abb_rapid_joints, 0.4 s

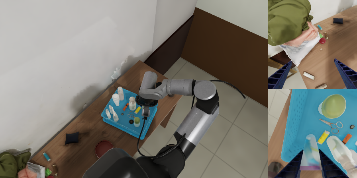R joints -100 -107 103 -117 82 -67 -10, 300 -405 89, 0 0 -100, 77 64 0, 39. L joints 65 51 68 -131 125 53 137, 245 402 204, 73 -35 -59, -43 -90 0, 103. Camera 25 -61 1063, 37 -34 -87, -70 -71 -2
T_ROB_R: MoveAbsJ [-100.5,-106.9,103.4,-117.0,82.2,-66.9,-10.0], vmax, fine, tool0;
T_ROB_R: g_MoveTo 39.4;
T_ROB_L: MoveAbsJ [64.8,51.2,68.3,-130.6,125.5,52.7,137.3], vmax, fine, tool0;
T_ROB_L: g_MoveTo 103.4;

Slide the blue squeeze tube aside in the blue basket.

T_ROB_R: MoveAbsJ [-100.3,-106.8,103.8,-114.8,81.4,-67.7,2.8], vmax, fine, tool0;
T_ROB_R: g_MoveTo 32.9;
